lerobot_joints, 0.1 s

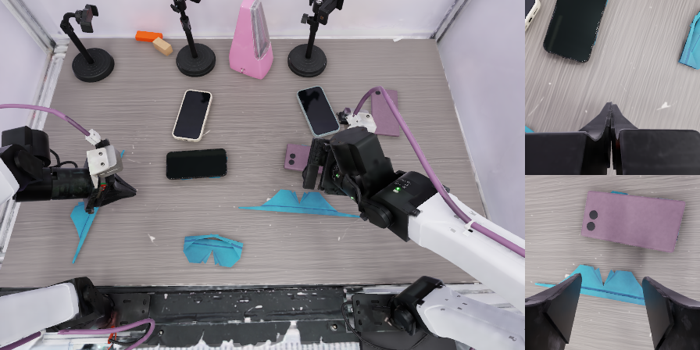R joints 33 71 39 -17 13 33, 270 -147 102, 65 18 -73, 1 -97 -22, 68. L joints 17 80 42 -50 54 84, 236 259 85, 26 -76 -60, -93 -36 5, 0. Camera 15 -13 709, 38 -1 -92, 0 -100 1
{"right_j1.pos": 33.0, "right_j2.pos": 70.6, "right_j3.pos": 39.1, "right_j4.pos": -17.2, "right_j5.pos": 13.0, "right_j6.pos": 32.8, "right_grip.pos": 79, "left_j1.pos": 16.9, "left_j2.pos": 80.4, "left_j3.pos": 42.2, "left_j4.pos": -49.5, "left_j5.pos": 53.5, "left_j6.pos": 83.6, "left_grip.pos": 0}

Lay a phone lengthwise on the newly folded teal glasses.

{"right_j1.pos": 24.9, "right_j2.pos": 74.3, "right_j3.pos": 40.1, "right_j4.pos": -14.1, "right_j5.pos": 6.8, "right_j6.pos": 25.1, "right_grip.pos": 80, "left_j1.pos": 18.9, "left_j2.pos": 83.0, "left_j3.pos": 45.5, "left_j4.pos": -55.7, "left_j5.pos": 54.1, "left_j6.pos": 92.9, "left_grip.pos": 0}
